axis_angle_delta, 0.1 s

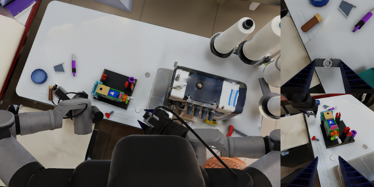R 237 -11 140, 44 68 -58, 85 -53 1, 50. L 320 308 48, 37 39 -84, 75 -67 2, 58. Camera 145 -1 1159, 18 0 -98, 0 -100 0

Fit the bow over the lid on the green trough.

right position: -0.2 -0.5 0.0; rotation: 0.49 -0.46 -0.74 2.7; gripper: 5.1
left position: 0.8 -1.1 1.2; rotation: -0.30 -0.54 0.78 2.6; gripper: 1.7
